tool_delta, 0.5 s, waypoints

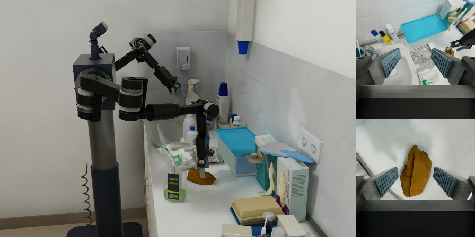R 127 806 1461, 9 99 9, -27 11 -96, 74. L 29 533 1796, 67 73 -14, -21 0 -98, 65. Camera 857, 0 34 94, 100 0 0

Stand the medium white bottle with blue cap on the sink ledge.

R509483356500500500501 L500500500500500500502
